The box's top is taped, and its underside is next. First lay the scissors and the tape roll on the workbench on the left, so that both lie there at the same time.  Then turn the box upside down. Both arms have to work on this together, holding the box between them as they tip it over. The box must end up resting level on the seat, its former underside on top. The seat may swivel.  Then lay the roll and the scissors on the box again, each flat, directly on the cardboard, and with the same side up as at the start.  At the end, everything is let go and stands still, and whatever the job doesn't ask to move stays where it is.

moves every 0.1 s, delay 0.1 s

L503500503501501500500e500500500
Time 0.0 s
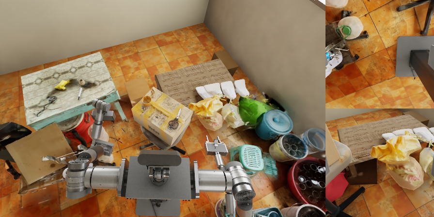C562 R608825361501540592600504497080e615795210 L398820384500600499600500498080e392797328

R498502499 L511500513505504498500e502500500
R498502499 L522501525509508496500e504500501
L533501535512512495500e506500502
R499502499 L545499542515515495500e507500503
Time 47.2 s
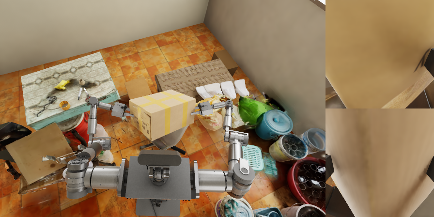C562 R565811408404526487504556583073e621776342 L452806399596526488504446416071e388794330

R497508504510498499500 L501512502508501503500
R497509503509498499500 L502512502507501502500
R497510503509498498500 L502513502507502502500
R498509504509498498500 L501513502508501503500
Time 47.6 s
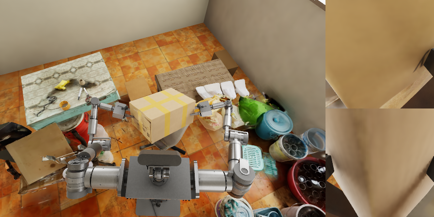C562 R565816409406531488504545589073e621776343 L452812400594532489504457410071e387795329

R498509503509498498500 L502513502508501503500
R497508502508499499500 L502511501506501502500
R497509502507499499500 L502510501505501501500
R497511501506499499500 L502512501504501501500
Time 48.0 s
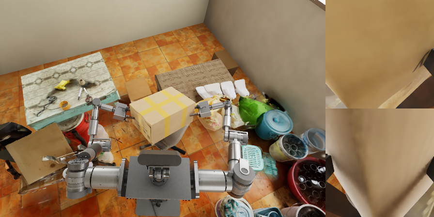C562 R565821411407535490504535593072e621777343 L452818400593536492504467406071e387795328

R497510501506499499500 L502514501504500502500
R497511501507498499500 L501513501505500502500
R497511502507498499500 L502513501505501502500
R497511502506499500500 L502513501505501501500
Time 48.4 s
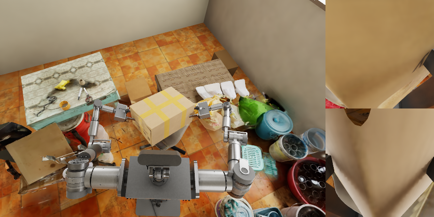C562 R565826411408539492503528596072e620778342 L452824401591540494505474404071e387797327

R497509502506499500500 L502512501505500501500
R497510501506499499500 L502512501504500501500
R497511501506499499500 L503512501504501501500
R497512500506499499500 L503513501504500502500
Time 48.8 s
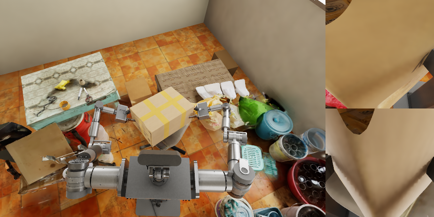C562 R565831412409541495504520598072e620778342 L452830402591542496504481402071e388798325

R497511501506499499500 L502513501505500502500
R497511500506499499500 L502513500505500501500
R496510500506499499500 L503511501504500501500
R496509500505499500500 L503511500503501501500
